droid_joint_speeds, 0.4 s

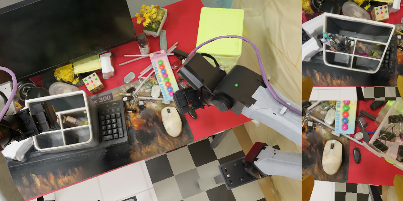R joints 32 68 64 -64 9 27, 235 -137 200, 41 7 -91, 6 -100 -6, 89. L joints 14 78 98 -83 7 11, 278 298 312, 46 -1 -89, 1 -100 2, 93. Camera 0 3 865, 37 -2 -93, -32 -94 -11

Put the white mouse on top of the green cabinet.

[0.51, 0.28, -0.60, 0.85, 0.17, 0.58, 0.05, 0.00, 0.00, 0.00, 0.00, 0.00, 0.00, 0.00]
